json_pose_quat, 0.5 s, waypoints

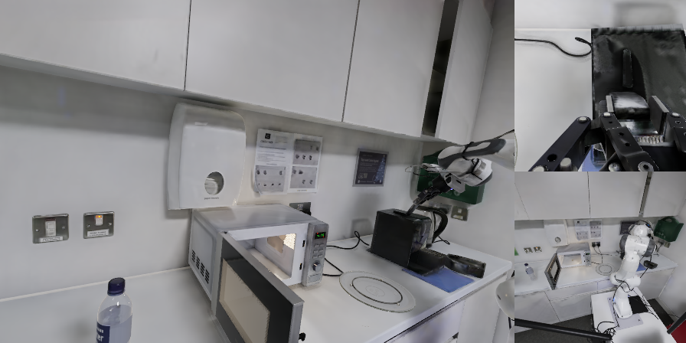R 500 -318 325, 63 3 -78, 4 -100 0, 40. Camera -132 956 520, 86 -50 -11, -49 -87 10
{"arm": {"position": [0.500, -0.318, 0.325], "rotation": [0.008, -0.943, -0.021, -0.333], "gripper": 0.040}}

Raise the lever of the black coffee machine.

{"arm": {"position": [0.509, -0.317, 0.330], "rotation": [0.006, -0.946, -0.015, -0.324], "gripper": 0.000}}
